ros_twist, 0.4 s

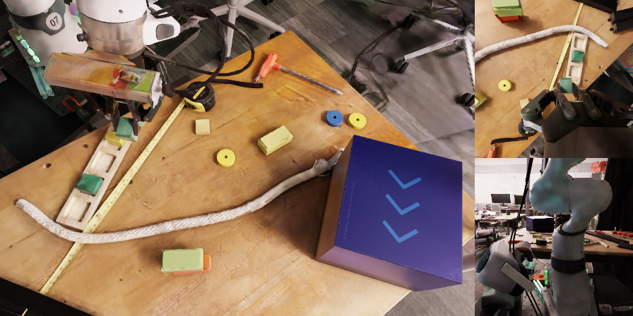R 420 -78 89, 5 -30 -95, -83 -55 12, 28. Camera 779 -190 588, -30 35 -89, 75 66 0

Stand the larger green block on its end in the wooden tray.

twist: {linear: {x: -0.034, y: -0.098, z: -0.019}, angular: {x: -0.37, y: -0.33, z: -0.16}}
gripper: {position: 0.000}
